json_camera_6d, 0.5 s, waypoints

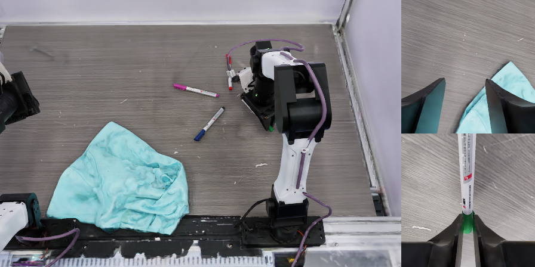R 185 -27 1260, -1 48 88, 80 -52 29, 12. L -417 -68 1072, -8 -37 93, 95 -31 -4, 50. Camera 1070, 0 -56 -83
{"right": {"position": [0.185, -0.027, 1.260], "rotation": [-0.601, -0.702, 0.383, 0.799, -0.524, 0.295], "gripper": 0.012}, "left": {"position": [-0.417, -0.068, 1.072], "rotation": [-0.301, -0.878, -0.372, 0.950, -0.309, -0.041], "gripper": 0.050}}

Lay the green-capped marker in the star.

{"right": {"position": [0.185, -0.026, 1.260], "rotation": [-0.601, -0.701, 0.385, 0.799, -0.523, 0.296], "gripper": 0.000}, "left": {"position": [-0.418, -0.069, 1.072], "rotation": [-0.301, -0.873, -0.383, 0.949, -0.314, -0.029], "gripper": 0.050}}
